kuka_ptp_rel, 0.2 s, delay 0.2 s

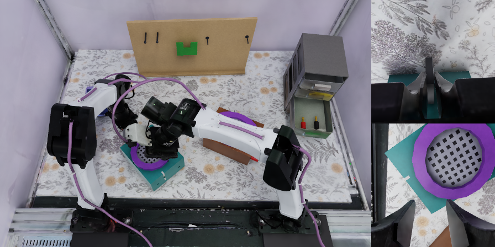R joints 62 113 105 -58 -15 -35, 186 102 164, -5 47 -88, 98 17 3, 42. L joints -8 109 74 -54 -1 -50, 320 240 44, 3 2 -100, 67 -75 0, 10. Camera -173 12 972, 50 2 -87, 1 -100 -2

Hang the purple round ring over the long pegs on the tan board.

R: PTP_REL {A1 0.08, A2 0.23, A3 -2.42, A4 2.29, A5 -0.12, A6 -0.07}
R: GRIP(42.8)
L: PTP_REL {A1 0.00, A2 0.02, A3 -0.03, A4 0.05, A5 0.00, A6 0.00}
L: GRIP(0.0)
